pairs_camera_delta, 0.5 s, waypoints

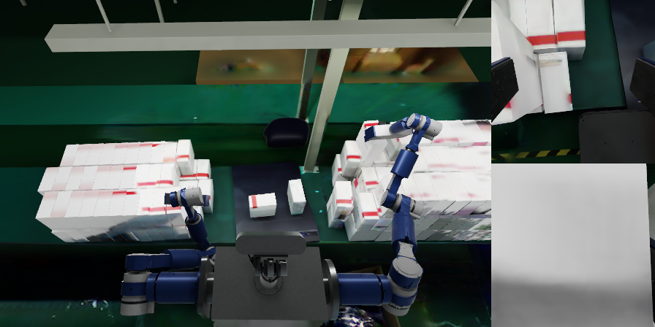R 566 -112 1329, -2 11 99, 100 -8 3, 61. L -214 155 1274, 5 13 99, 100 4 -6, 85. Camera 1449, -2 -57 -82

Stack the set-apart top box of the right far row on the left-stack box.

R: position x=-169 y=+69 z=-43 rotation rx=-0.5 ry=-15.3 rz=-22.2 grip=-41 | L: position x=+0 y=+0 z=+0 grip=+1
